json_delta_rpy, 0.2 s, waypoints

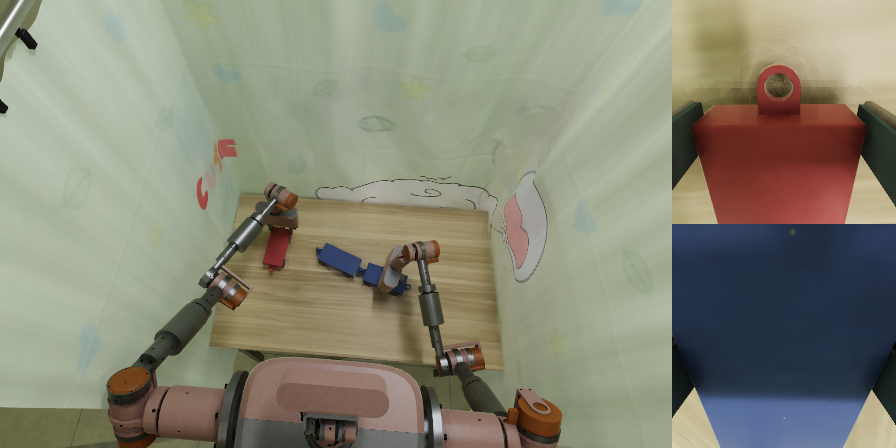R 471 -145 36, 4 15 -99, -96 27 0, 72. L 627 245 44, -1 0 -100, -10 -99 0, 72. Camera 24 -4 1399, 43 3 -90, 8 -100 1

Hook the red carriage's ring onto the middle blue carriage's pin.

{"right": {"position": {"x": -0.1, "y": 0.1, "z": 0.0}, "rotation": {"roll": 0.1, "pitch": 0.0, "yaw": 0.0}, "grip": 0.70}, "left": {"position": {"x": -0.3, "y": -0.2, "z": 5.1}, "rotation": {"roll": -0.1, "pitch": 0.1, "yaw": 0.0}, "grip": 0.69}}
